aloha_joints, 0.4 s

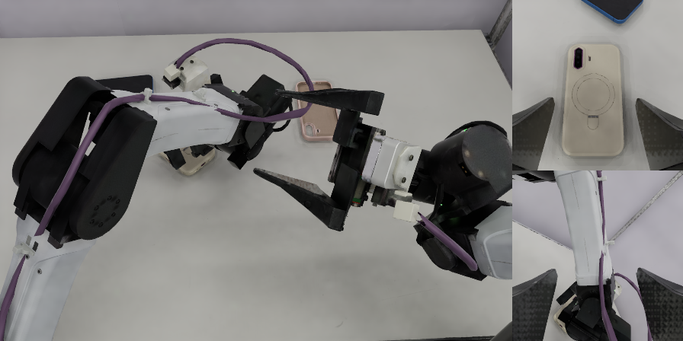R joints 33 70 25 69 -47 -27, 226 -24 303, 12 95 28, 67 -29 68, 88. L joints -40 131 95 -38 -67 -75, 446 115 62, 67 64 -37, 69 -72 1, 88. Camera -108 24 707, 58 -5 -81, -5 -100 2
[-0.706, 2.295, 1.653, -0.655, -1.167, -1.308, 0.99, 0.584, 1.227, 0.437, 1.201, -0.826, -0.479, 0.99]

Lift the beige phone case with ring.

[-0.697, 2.351, 1.622, -0.566, -1.161, -1.275, 1.00, 0.584, 1.227, 0.437, 1.201, -0.826, -0.479, 1.00]
